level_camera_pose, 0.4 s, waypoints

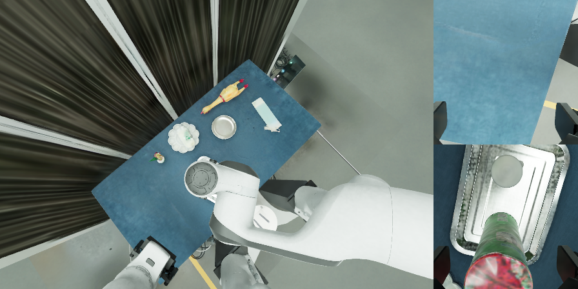R -35 684 -3, 0 100 -1, -27 -1 -96, 85. L -189 624 -244, 1 100 -2, 83 -2 -56, 85. Camera 923, -1 98 20, 100 1 0
R491671249500600499473499404085 L453656189501600498583498444085

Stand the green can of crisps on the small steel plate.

R480671254500600499473499404085
